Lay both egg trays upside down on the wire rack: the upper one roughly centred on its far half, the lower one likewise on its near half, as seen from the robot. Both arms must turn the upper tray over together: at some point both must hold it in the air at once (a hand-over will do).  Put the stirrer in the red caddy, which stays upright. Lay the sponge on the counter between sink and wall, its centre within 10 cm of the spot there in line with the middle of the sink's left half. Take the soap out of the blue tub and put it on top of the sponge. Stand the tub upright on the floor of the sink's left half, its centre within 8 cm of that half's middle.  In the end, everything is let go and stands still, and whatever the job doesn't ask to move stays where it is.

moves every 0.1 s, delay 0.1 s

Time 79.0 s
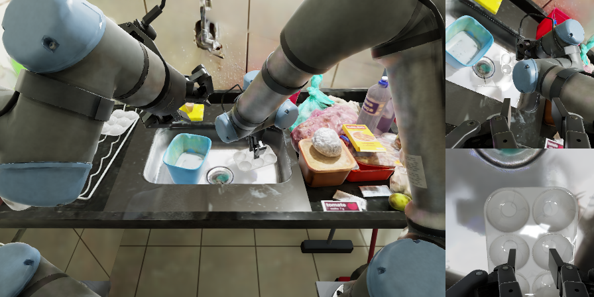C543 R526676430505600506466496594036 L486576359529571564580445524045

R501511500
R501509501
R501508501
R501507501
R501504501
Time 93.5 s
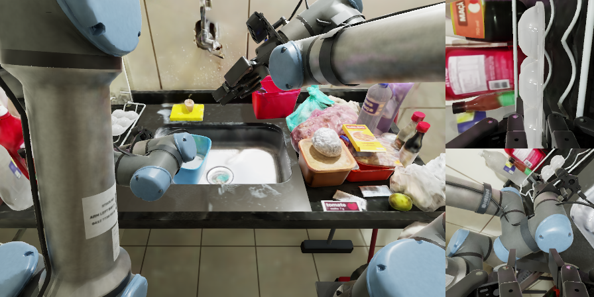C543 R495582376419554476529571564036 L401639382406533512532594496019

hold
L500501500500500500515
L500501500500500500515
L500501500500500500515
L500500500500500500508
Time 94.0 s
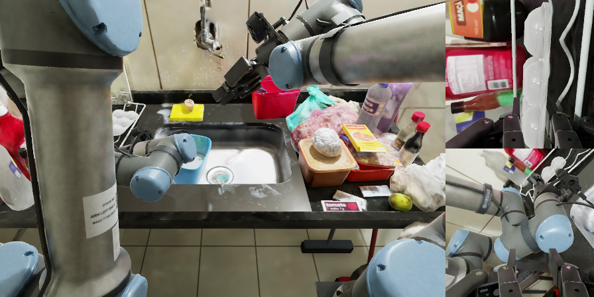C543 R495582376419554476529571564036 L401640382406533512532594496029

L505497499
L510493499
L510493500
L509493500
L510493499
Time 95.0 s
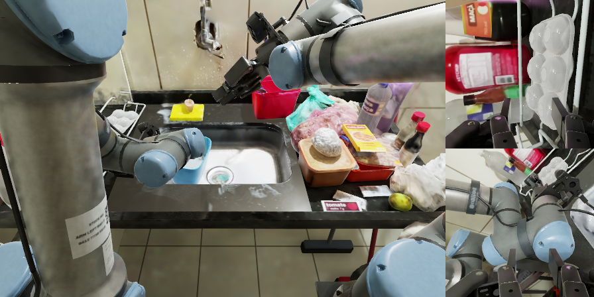C543 R495582376419554476529571564036 L407634381406533512532595495045

L506491501
L503496501
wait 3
L499499500500499499500
L494498499498497496500
L488496499496494491500
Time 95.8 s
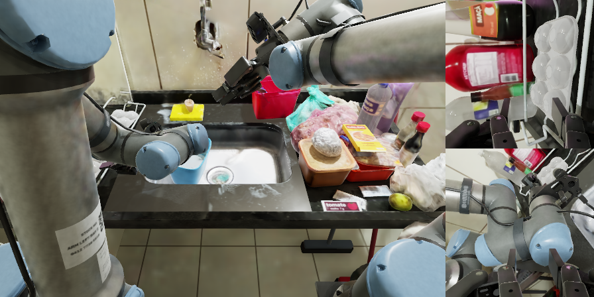C543 R495582376419554476529571564036 L408632381407534510534594495045

L482492498493491486500
L479488498492490482500
L478484497492490478500
L479480498494492475500
L480474499496494472500
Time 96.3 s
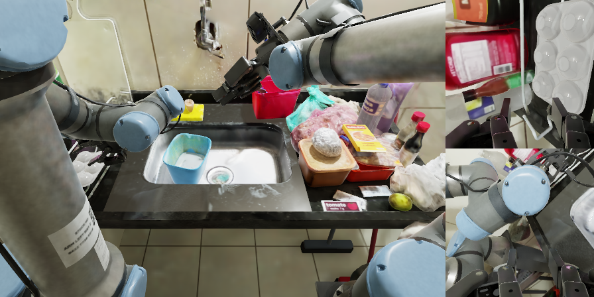C543 R495582376419554476529571564036 L401627380418557494557582492045

L482468501499497471500
L485461502502500471500
L488455504505503473500
L490451504508506476500
L492448504511508480500
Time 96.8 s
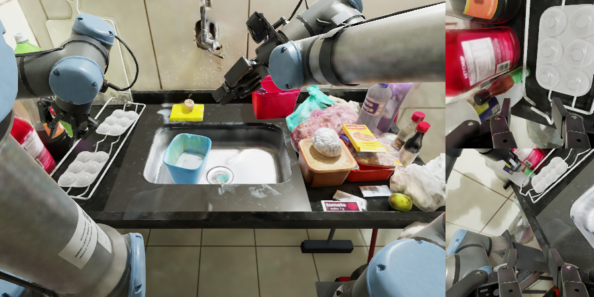C543 R495582376419554476529571564036 L394611380450586495586550494045

L494448503513509484500
L496451502513509488500
L497458501511508492500
L499467500509507495500
L499479500506505497500
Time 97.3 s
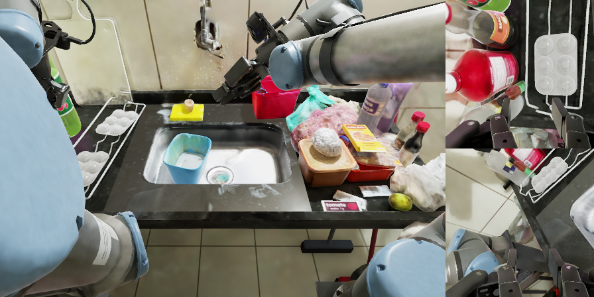C543 R495582376419554476529571564036 L391588381471594518594532489045

L500490500503502499500
L499498500
L500500500
hold
hold
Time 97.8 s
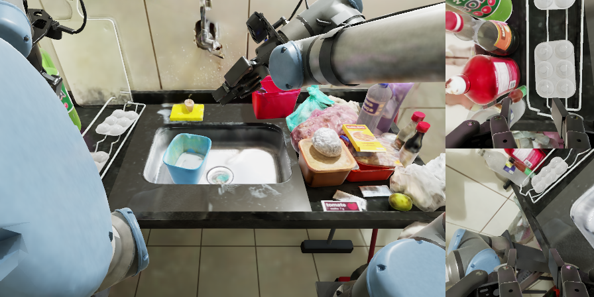C543 R495582376419554476529571565036 L391586381472594521594531488045

hold
R499505502501499499500
R496519506504497496500
R492540512509493492500
R489561516513488487500
R489579519517483483500
R490591520519478480500
R493599519520474479500
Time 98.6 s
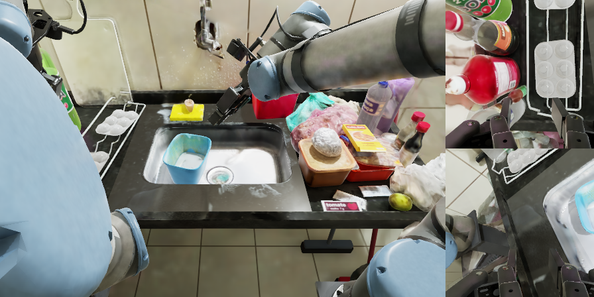C543 R491606382434571476528553580036 L391586381472594521594531488045

R496602517519470478500
R501601515518467477500
R504595513517465477500
R507585512515465479500
R508574510512467481500
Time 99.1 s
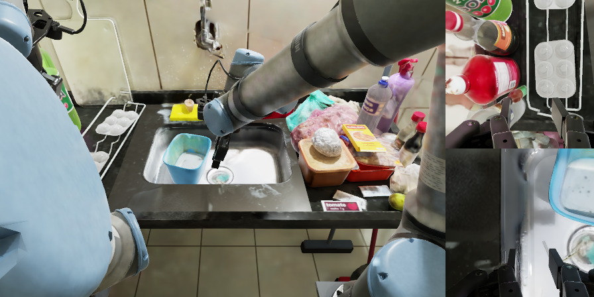C543 R492650389475594478496522598036 L391586381472594521594531488045

R508560508509472484500
R507544506506478487500
R504527504504486492500
R501512502502493496500
R500504500
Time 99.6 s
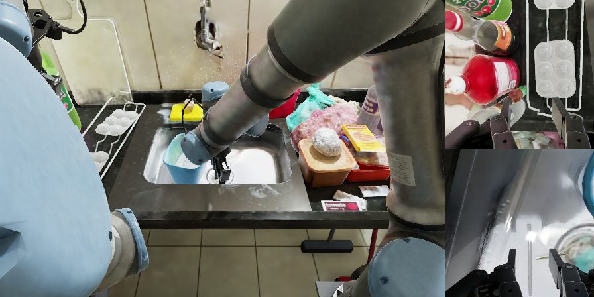C543 R495672393503599486464514592036 L391586381472594521594531488045

R500501499
hold
hold
R500506498500500500481
R500512497500500500481
R500511498500500500482
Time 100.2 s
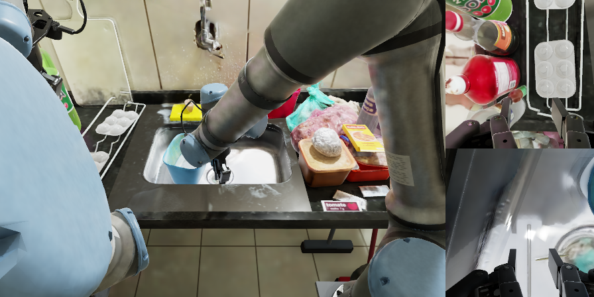C543 R495674392503599486464514592020 L391586381472594521594531488045

R500511498
R500512498
R500511498
R500511498
R500512498
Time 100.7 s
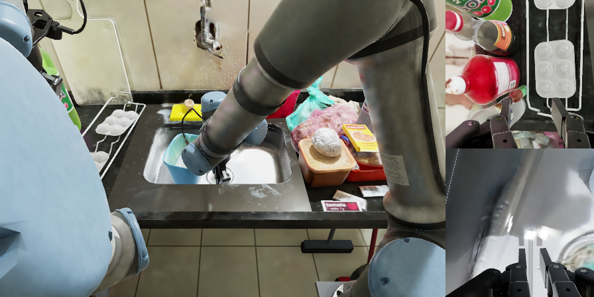C543 R495678392503599486464514592016 L391586381472594521594531488045

R500515498
R500512498
R500509498
R500506499
R499504499
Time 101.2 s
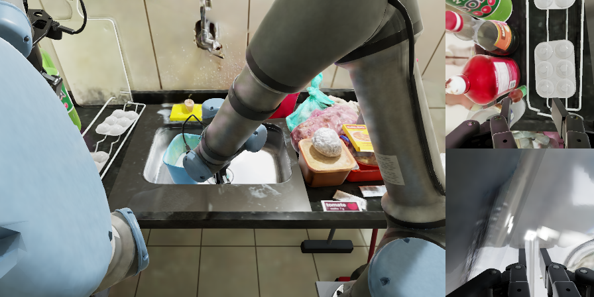C543 R495683391503599486464514592016 L391586381472594521594531488045

R499503499
R499502500
R500502500
R500502500
hold
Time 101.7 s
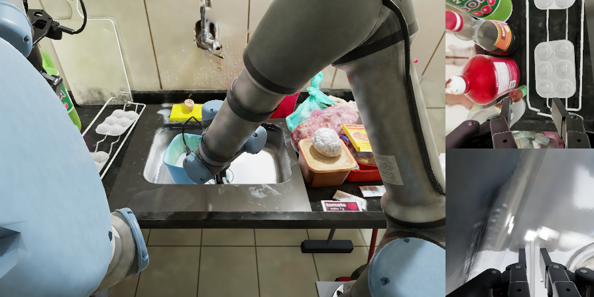C543 R495684391503599486464514592016 L391586381472594521594531488045

hold
R500500500500500500483
R500500500500500500483
R500500500500500500483
hold
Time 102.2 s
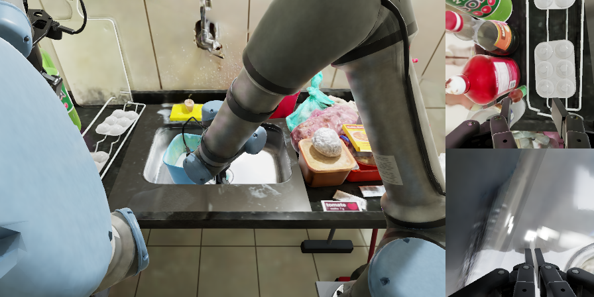C543 R495685391503599486464514592004 L391586381472594521594531488045

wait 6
R500494501
R500488502
R499483502
R499482503
R499482503
R499482504
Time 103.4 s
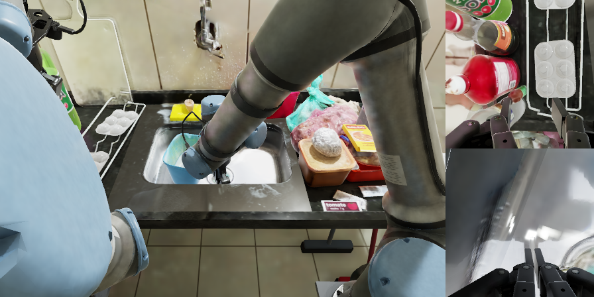C543 R495680391503599486464514592004 L391586381472594521594531488045

R499489503
R499494502
hold
hold
R501488513500504503496
R507457544501514510496
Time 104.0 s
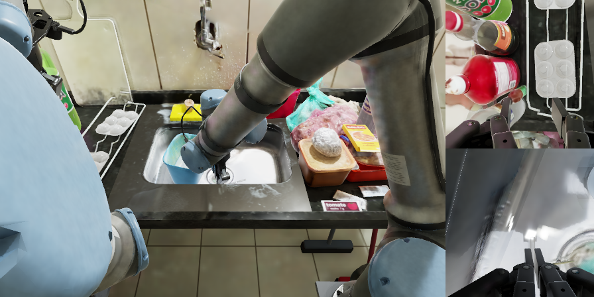C543 R495676392503599486464514592004 L391586381472594521594531488045

R522413583503526519496
R545373608506534525496
R537408574505523517496
R551403566506522516496
R557405554506520515496
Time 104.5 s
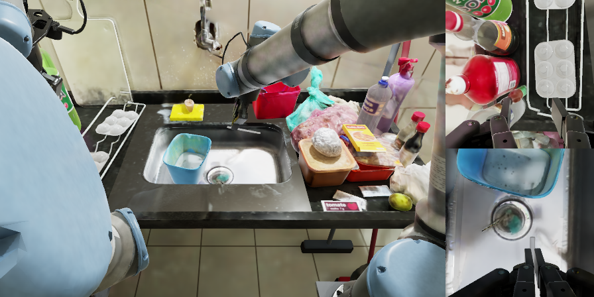C543 R507639425473596496496503600004 L391586381472594521594531488045

R553414548506518513496
R532450522504510507496
R511484507501503502496
R509487506501503502496
hold
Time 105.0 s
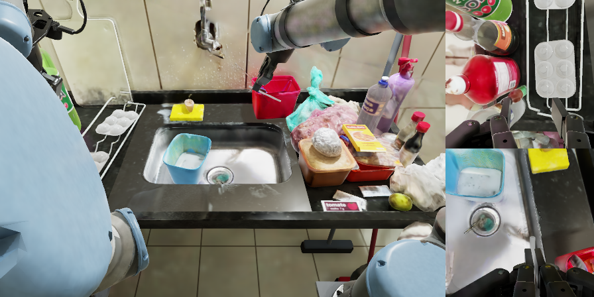C543 R523612439460591508516498599004 L391586381472594521594531488045

hold
hold
R508493522501507505496
R532477568504522515496
R562462607507535525496
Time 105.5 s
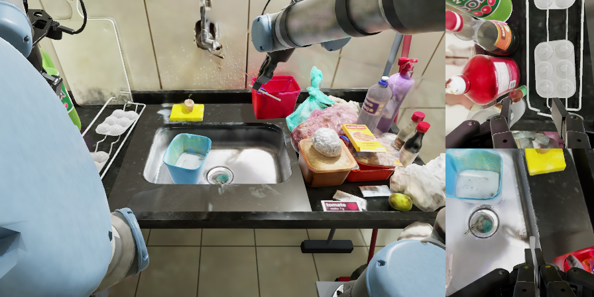C543 R525611444457590511521498598004 L391586381472594521594531488045

R567465597507532524496
R541481551504517513496
R512495514501504504496
hold
hold
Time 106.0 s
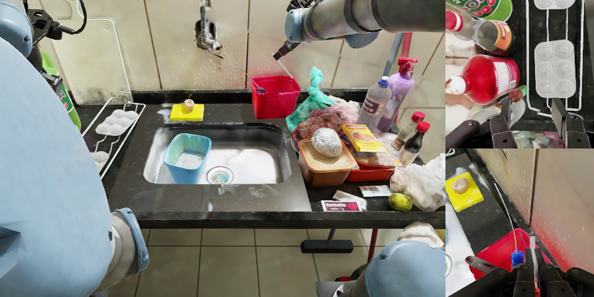C543 R542600472444577532550500586004 L391586381472594521594531488045

hold
hold
R500518501
R500556503
R500591501
R501586498
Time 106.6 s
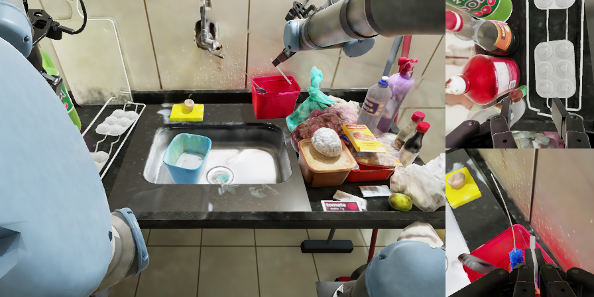C543 R542616473444576532550500586004 L391586381472594521594531488045

R501547496
R500513498
hold
hold
hold
R500500500500500500514
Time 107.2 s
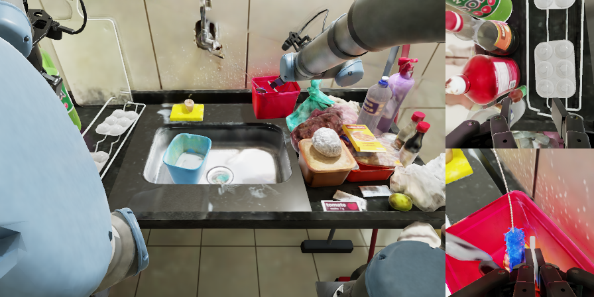C543 R543628472444577532550500586004 L391586381472594521594531488045

R500500500500500500514
R500500500500500500514
hold
R501494499
R503488498
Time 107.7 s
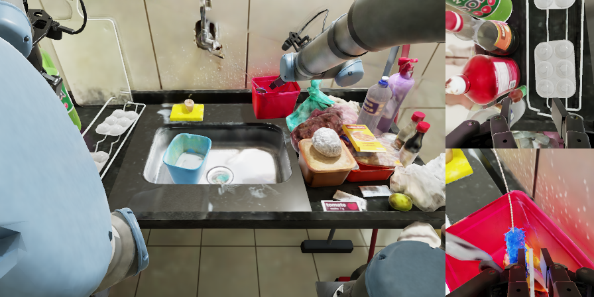C543 R543628472444577532550500586018 L391586381472594521594531488045

R504483497
R505483498
R504483499
R504483499
R504482498
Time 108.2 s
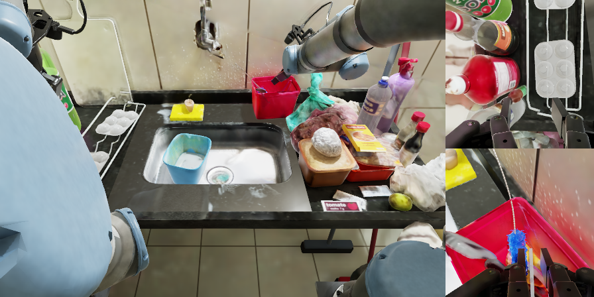C543 R544621471444577532550501586018 L391586381472594521594531488045

R504483498
R505483498501500500527
R505483499501500500527
R505482498501500500526
R504484498500500500514
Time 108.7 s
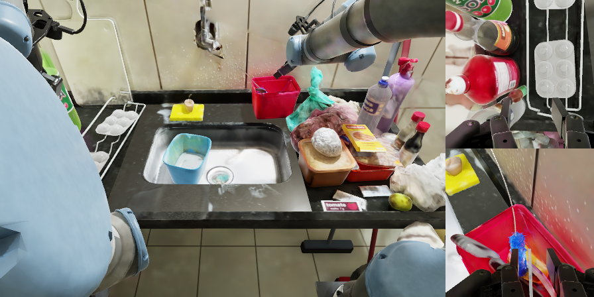C543 R546615470444577532550500586037 L391586381472594521594531488045

R503489499
R501495501
hold
hold
hold
